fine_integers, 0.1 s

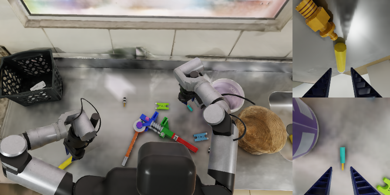R 477 -207 60, -18 -25 -95, -54 83 -12, 37. L 171 389 56, -32 34 -88, -73 -69 0, 39. Camera 7 32 1181, 40 0 -92, 3 -100 1
47676,-20713,6005,7952,-27724,2896,3674,17061,38894,5643,-26426,11408,6566,3926

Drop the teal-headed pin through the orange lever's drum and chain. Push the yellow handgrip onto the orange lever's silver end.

47627,-20673,5659,7984,-27662,2864,2638,16980,38986,5263,-26426,11408,6566,4766
